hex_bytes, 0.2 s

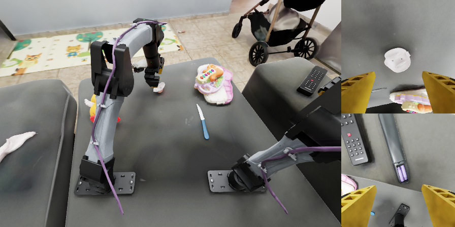R 523 339 274, 28 94 18, 52 1 -86, 87. L -59 486 556, 12 99 3, 15 -5 99, 89. Camera 570, 1 81 58, 100 -1 0

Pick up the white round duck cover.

8008008008008008000EE8017F18208197F27F30CF
